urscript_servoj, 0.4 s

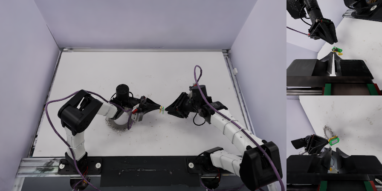R joints 18 65 39 -23 -25 59, 236 -122 135, 43 59 -68, -32 -60 -73, 15. L joints -37 111 45 59 69 55, 253 -66 129, -27 -96 -5, -63 22 -75, 3. Camera -172 9 946, 52 0 -86, -1 -100 0
servoj([0.3197, 1.1339, 0.6811, -0.4012, -0.4375, 1.0223]) # right
rq_move(211) # right
servoj([-0.6423, 1.9312, 0.7780, 1.0353, 1.2017, 0.9559]) # left
rq_move(245) # left

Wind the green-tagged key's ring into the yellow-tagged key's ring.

servoj([0.2469, 1.0401, 0.4402, -0.0660, -0.5891, 1.4057]) # right
servoj([-0.6631, 1.9673, 0.7194, 1.2672, 1.0817, 0.6509]) # left
rq_move(255) # left
